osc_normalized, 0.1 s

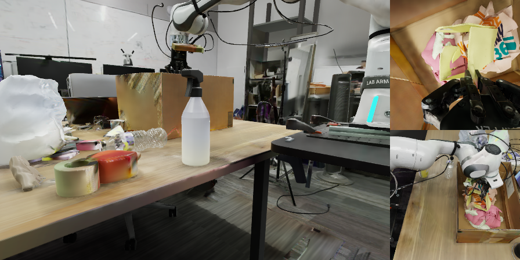R 760 205 223, 7 1 -100, 29 96 3, 9. Camera -143 883 199, 74 -65 -18, -66 -75 0

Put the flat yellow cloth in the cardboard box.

[-0.001, 0.003, 0.007, 0.000, 0.000, 0.000, -0.22]
